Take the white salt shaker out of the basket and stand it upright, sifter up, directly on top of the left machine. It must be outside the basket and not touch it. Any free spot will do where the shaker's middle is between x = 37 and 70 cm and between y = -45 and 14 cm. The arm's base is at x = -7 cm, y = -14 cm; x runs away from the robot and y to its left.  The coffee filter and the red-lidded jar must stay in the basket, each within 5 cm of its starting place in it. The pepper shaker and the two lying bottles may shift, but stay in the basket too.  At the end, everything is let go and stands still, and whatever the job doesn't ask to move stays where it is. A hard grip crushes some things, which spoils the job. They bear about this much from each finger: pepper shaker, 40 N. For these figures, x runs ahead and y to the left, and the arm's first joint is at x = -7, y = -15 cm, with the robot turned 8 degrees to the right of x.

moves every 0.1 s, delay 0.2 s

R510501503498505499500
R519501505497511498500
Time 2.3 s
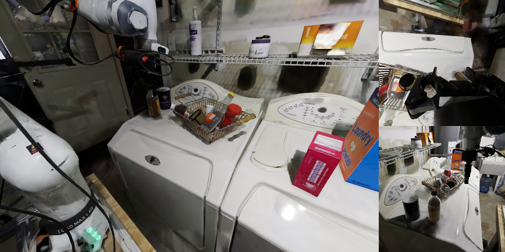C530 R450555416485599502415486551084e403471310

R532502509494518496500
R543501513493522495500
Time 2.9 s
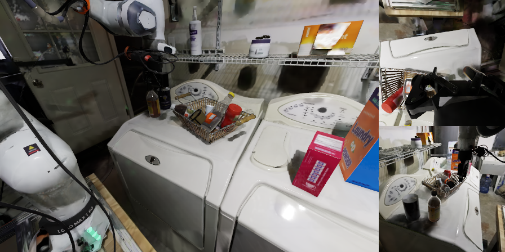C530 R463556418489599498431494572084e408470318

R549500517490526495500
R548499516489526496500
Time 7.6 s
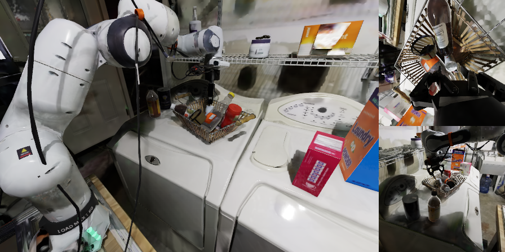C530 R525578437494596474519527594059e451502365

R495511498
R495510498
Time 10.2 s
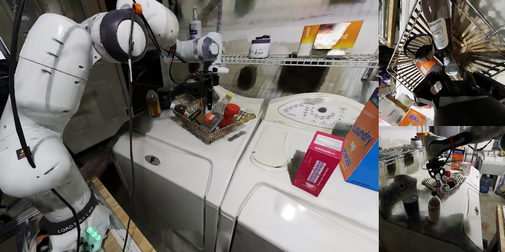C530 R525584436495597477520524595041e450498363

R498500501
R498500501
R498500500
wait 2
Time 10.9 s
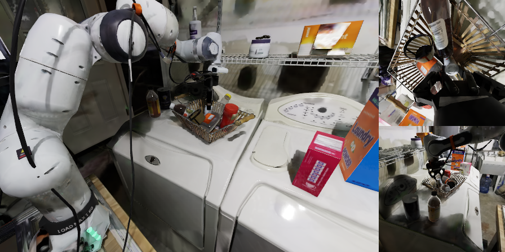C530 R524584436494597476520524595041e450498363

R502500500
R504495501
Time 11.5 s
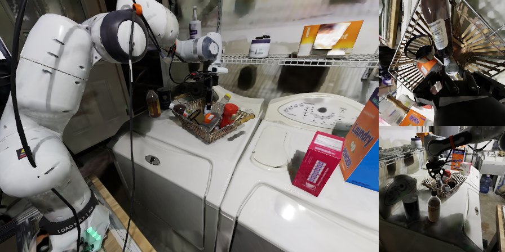C530 R523584436493597476520525595041e450499363

R514461511507499493490
R514457511510499490490
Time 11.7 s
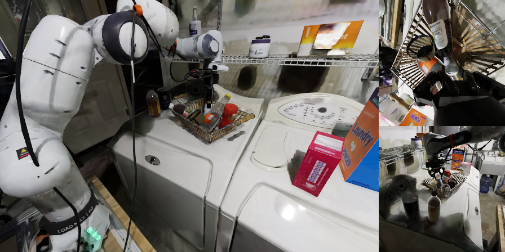C530 R523580437493597475520525595041e450499364

R514453510512499489490
R510446506514499487490
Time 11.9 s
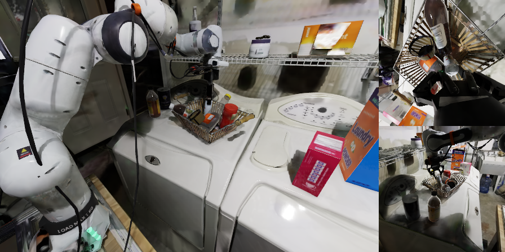C530 R524576438495597477520523595041e450499363

R504442501514500486490
R499446496513500487490
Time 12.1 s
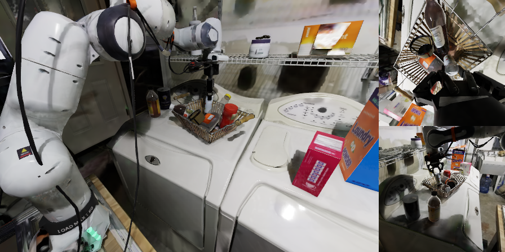C530 R525568441499599484521516596041e448495361

R496452493512500488490
R498469492508500490490
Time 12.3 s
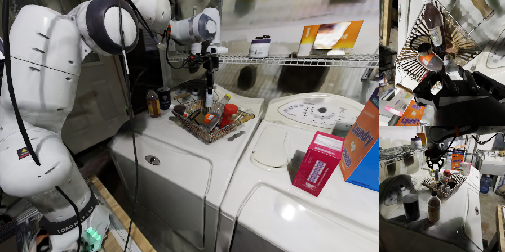C530 R525559442504599490522509597041e445491358

R501484493506500493490
R504495495504500494490
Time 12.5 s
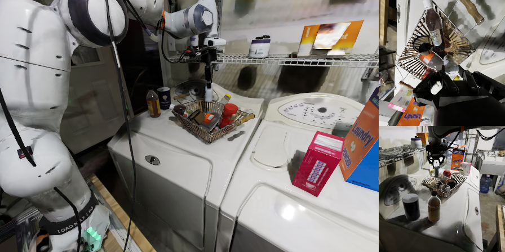C530 R524554442507600493522506597041e442488355

R508499497503500495490
R509499498503500495490
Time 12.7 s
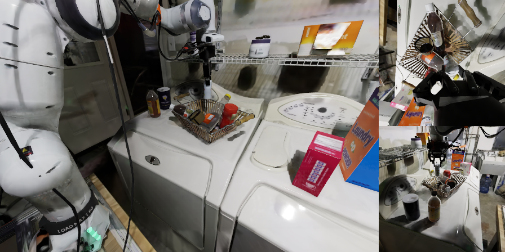C530 R522552440508600494522504597041e440485353

R510497499503500495490
R509495498503499495490
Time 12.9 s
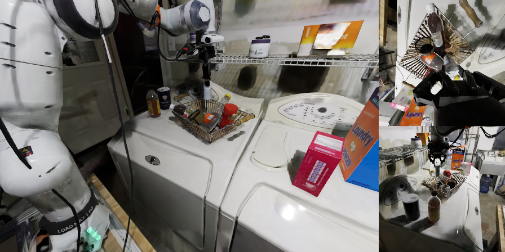C530 R522553440508600494522504597041e440485352

R508494498502499496490
R505495497501499497490
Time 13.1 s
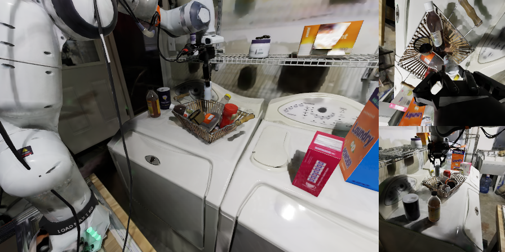C530 R523553441509599496522502597041e439485352

R504497498
R503500499
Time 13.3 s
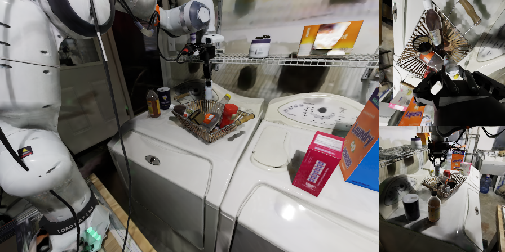C530 R524552440511599497523500597041e439484351

R503501500
R502502501
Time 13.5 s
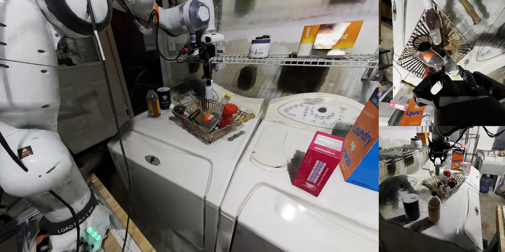C530 R524551440512599498523500597041e438483350

R502501501
R502501502
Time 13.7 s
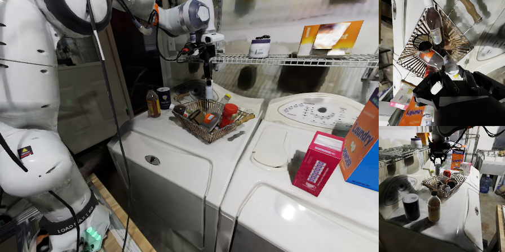C530 R524551440512599497522500597041e438483350

R501501502
R501501502
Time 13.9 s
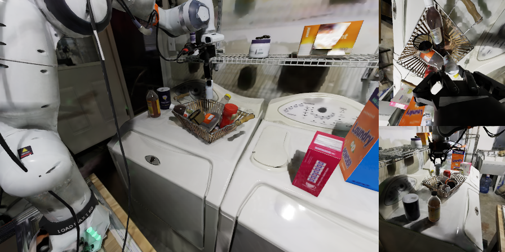C530 R524551440512599497522500598041e438483350

R501501502
R501501502
R501501502
R501500502
R502500502
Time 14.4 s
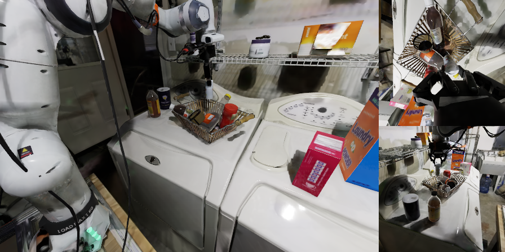C530 R524552440512599497522500598041e438483350

R502499502
R502499501
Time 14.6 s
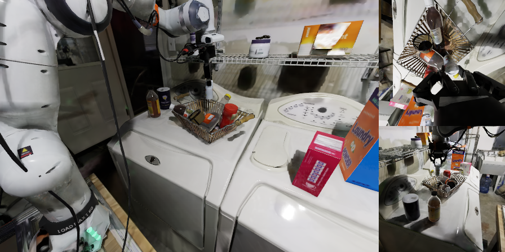C530 R524552440512599497522500598041e438483350

R502498501
R501498501
R501499501
hold
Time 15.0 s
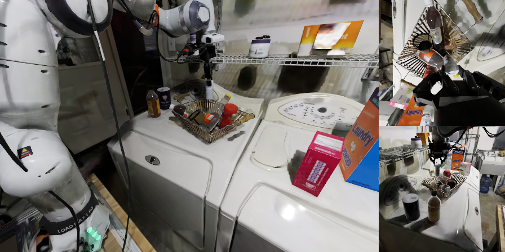C530 R525552440512599497522500598041e438483350

hold
hold
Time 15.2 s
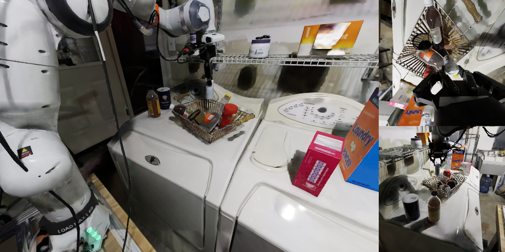C530 R525551440513599497522500598041e438483350

hold
hold
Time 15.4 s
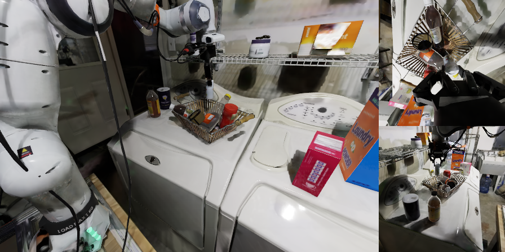C530 R525552440513599497522500598041e438484351

hold
R484499497500499500490
R469498494500497501490
R465497492500497501490
R455496486500496501490
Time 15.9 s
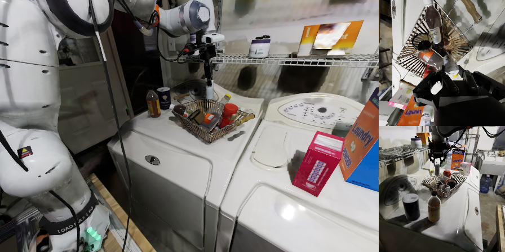C530 R523552441512599498521500598041e438483350

R450495482500496501490
R444496480500495501490
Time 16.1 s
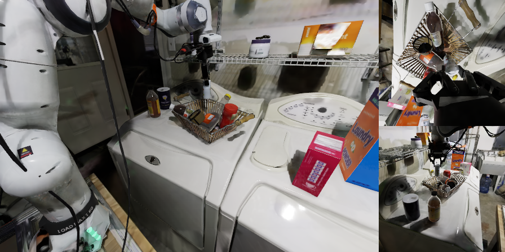C530 R519551441511599498519500598041e436482349

R454498482501496500490
R453499481501496500490
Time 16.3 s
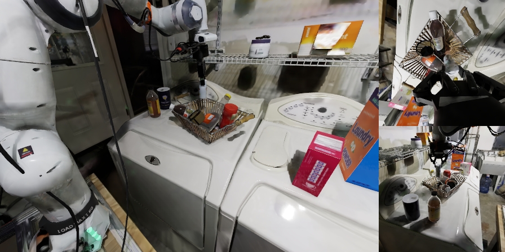C530 R514550440511599497517501599041e434480347

R452500481501496500490
R447500480502496500490
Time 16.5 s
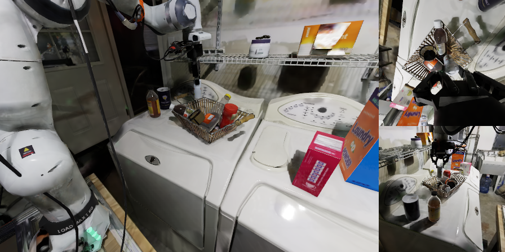C530 R507549439511599497513502599041e430477343

R456500483502497500490
R454500482502497501490
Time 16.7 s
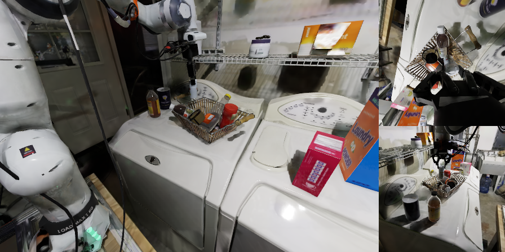C530 R502549438510599497512502599041e427476341

R452500482502497501490
R447500482503497501490
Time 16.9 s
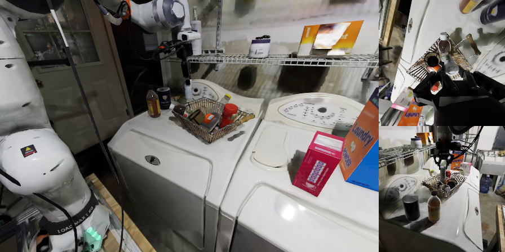C530 R496549436511599497509502600041e424475338

R456501485503498501490
R453503484503497502490
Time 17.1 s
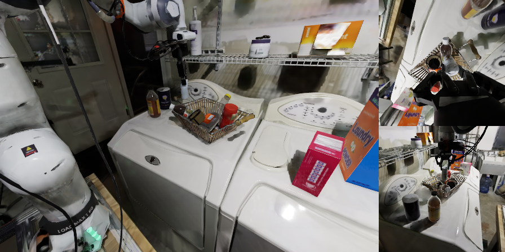C530 R491548435511599496506503600041e421473335

R451505484504497502490
R446508483504496503490
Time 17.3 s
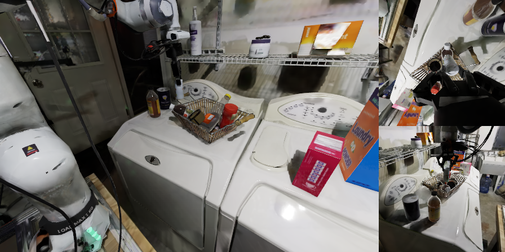C530 R485548434511599496503503600041e418472332

R456507485504497502490
R458515485503498502490
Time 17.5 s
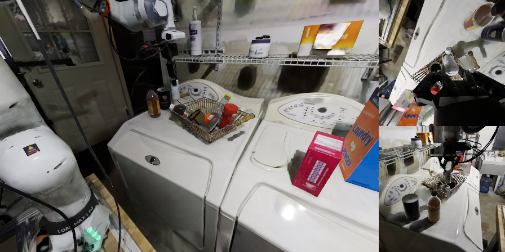C530 R480548432510599497501503600041e416472329

R460523485503498502490
R457532485503498503490
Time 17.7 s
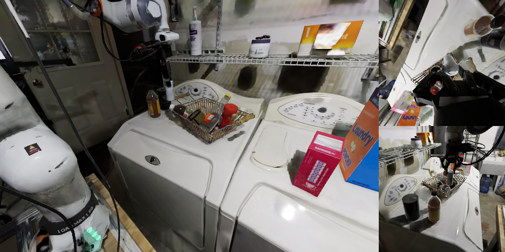C530 R474549431510599497498503600041e413471327

R465527487503499502490
R472532488504501502490
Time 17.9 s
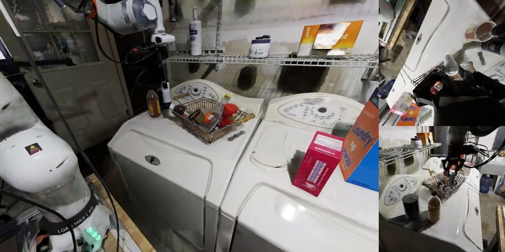C530 R468552430509600497495503600041e411471324

R478537489504503502490
R480544489504504502490
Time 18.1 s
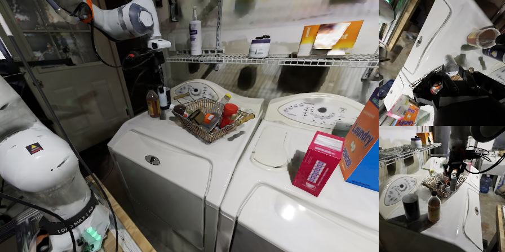C530 R464556429509600497493503600041e410471323

R483536490503504501490
R485539491503504501490
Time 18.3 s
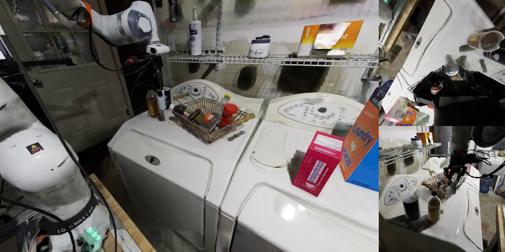C530 R463562429509600498493503600041e409470323

R489539494503504501490
R491541495503503501490
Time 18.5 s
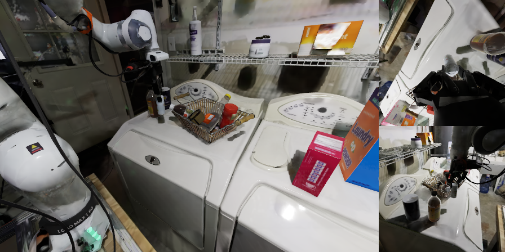C530 R462566428509600498493503600041e409470323

R493537495502503501490
R493533496502504501490
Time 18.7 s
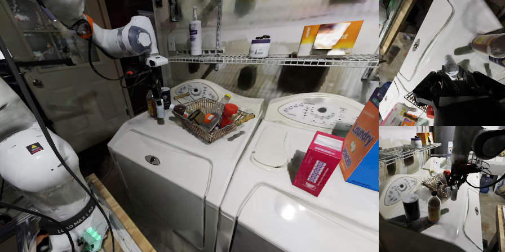C530 R461571428509600499493502600041e410471323

R494527496502504501490
R495523497502504500490
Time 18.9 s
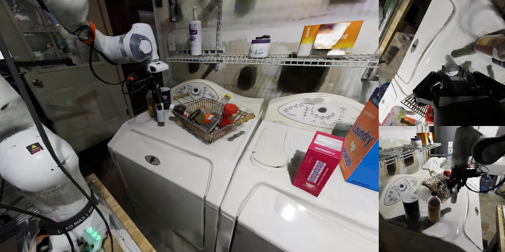C530 R460576427508600499493502600041e410471324

R495520496502504500490
R496515496502503500490
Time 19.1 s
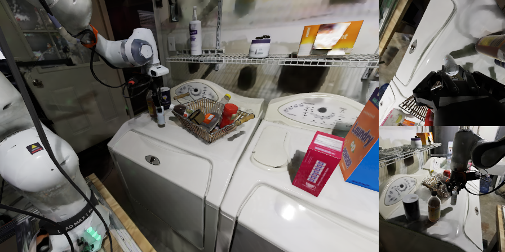C530 R460580428508600499493501600041e411471326

R496513495501503500490
R496512495501503500490
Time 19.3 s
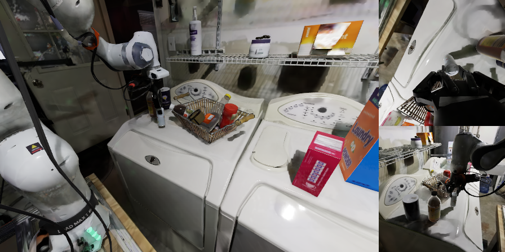C530 R460582428507600499493501600041e412471326

R497513495501503500490
R497514495501503499490
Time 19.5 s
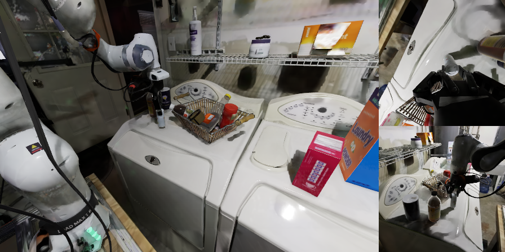C530 R460584428507600499493501600041e412471327

R497515495502503499490
R497512495501503499490
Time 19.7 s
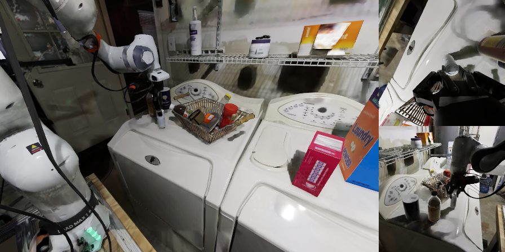C530 R460585428507600499493501600041e412471328

R497509495501504499490
R498506495501504499490
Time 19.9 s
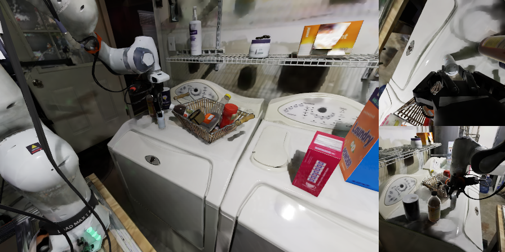C530 R460586428507600499493501600041e413471328

R498504495501503499490
R498504495501503499490
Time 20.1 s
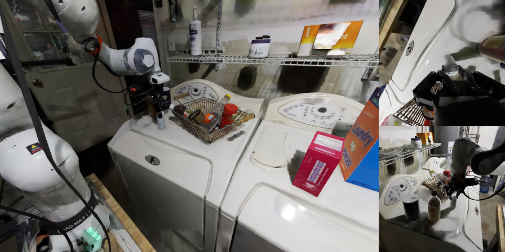C530 R459587428507600499493501600041e413471328

R498504495501503499490
R498504495501503499490
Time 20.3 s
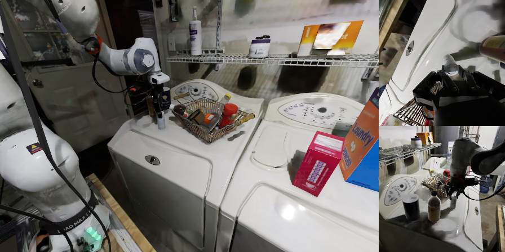C530 R459587428507600499493501600041e413471328

R498504495
R498504495
